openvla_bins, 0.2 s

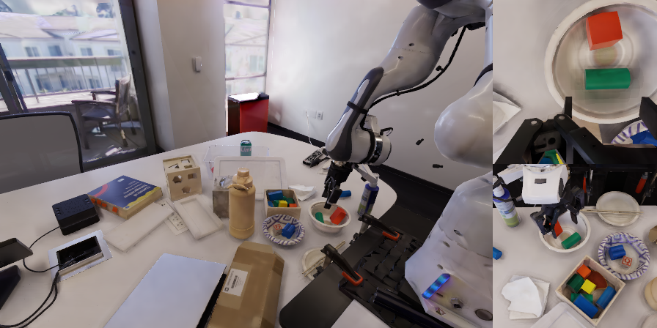R 300 141 904, -19 86 47, -17 44 -88, 68. Camera 647, 2 -88 -48

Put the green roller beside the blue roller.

128 132 127 128 126 127 198
